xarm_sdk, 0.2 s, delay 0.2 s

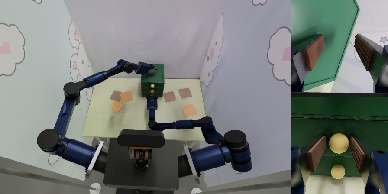R 581 -37 119, 97 2 -23, 2 -100 0, 38. L 688 -49 257, 38 -67 -64, 31 -56 77, 46. Camera -187 -29 1282, 52 3 -85, 4 -100 -1
right.set_servo_cartesian([581.3, -36.5, 119.1, -179.0, -76.7, 0.0])
right.set_gripper_position(427)
left.set_servo_cartesian([688.4, -49.3, 256.8, 129.6, -0.3, 29.7])
left.set_gripper_position(514)

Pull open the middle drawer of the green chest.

right.set_servo_cartesian([583.0, -38.4, 119.0, -179.3, -76.6, -0.2])
right.set_gripper_position(242)
left.set_servo_cartesian([687.6, -49.2, 254.8, 130.1, -0.4, 29.5])
left.set_gripper_position(508)
